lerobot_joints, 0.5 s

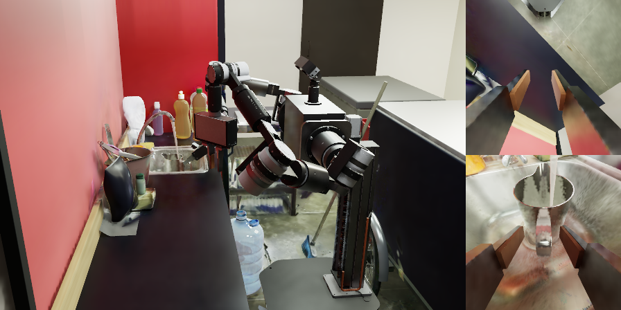R joints 11 84 -17 -106 53 102 125, 522 -289 -3, 72 -32 -61, -41 -91 0, 45. L joints -32 53 -13 -90 -120 120 73, 430 445 251, -1 0 -100, -67 74 1, 28. Camera 512 1775 774, -9 -93 -34, -99 10 0
{"right_j1.pos": 10.8, "right_j2.pos": 84.3, "right_j3.pos": -17.2, "right_j4.pos": -106.5, "right_j5.pos": 53.2, "right_j6.pos": 101.9, "right_j7.pos": 125.3, "right_grip.pos": 61, "left_j1.pos": -31.6, "left_j2.pos": 53.4, "left_j3.pos": -13.5, "left_j4.pos": -90.2, "left_j5.pos": -119.5, "left_j6.pos": 120.3, "left_j7.pos": 73.1, "left_grip.pos": 38}

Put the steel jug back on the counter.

{"right_j1.pos": 10.6, "right_j2.pos": 85.2, "right_j3.pos": -19.0, "right_j4.pos": -105.9, "right_j5.pos": 53.1, "right_j6.pos": 100.6, "right_j7.pos": 126.6, "right_grip.pos": 0, "left_j1.pos": -31.6, "left_j2.pos": 53.4, "left_j3.pos": -13.5, "left_j4.pos": -90.2, "left_j5.pos": -119.5, "left_j6.pos": 120.3, "left_j7.pos": 73.1, "left_grip.pos": 38}
